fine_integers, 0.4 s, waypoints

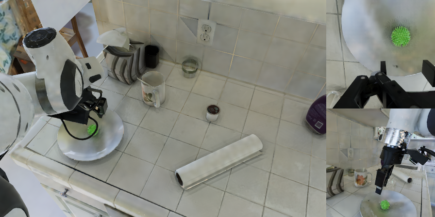R 576 217 95, 22 0 -98, -10 100 -2, 58. Camera 160 -187 760, 59 23 -77, 36 -93 0
57552,21657,9473,-1435,29208,-203,5753

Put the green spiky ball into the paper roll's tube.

54488,21513,8655,-842,29328,132,5802
